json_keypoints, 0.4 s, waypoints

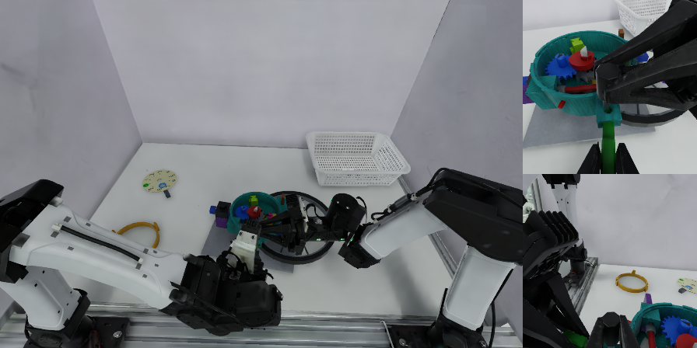R 170 5 196, -8 100 5, 100 8 5, 13. L 129 25 154, 86 -25 -45, -28 -96 -1, 10. Camera -174 11 666, 75 0 -66, 2 -100 2
{"right": {"points": [180.0, -114.7, 190.0, 153.9, 3.5, 195.0, 186.8, 6.0, 196.6]}, "left": {"points": [26.4, 54.7, 207.2, 125.2, 10.5, 153.5, 133.7, 38.9, 153.8]}}

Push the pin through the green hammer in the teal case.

{"right": {"points": [179.3, -113.7, 205.2, 158.9, 5.0, 206.0, 178.8, 6.8, 206.2]}, "left": {"points": [26.5, 54.6, 207.4, 126.9, 14.9, 154.0, 132.6, 34.1, 154.2]}}
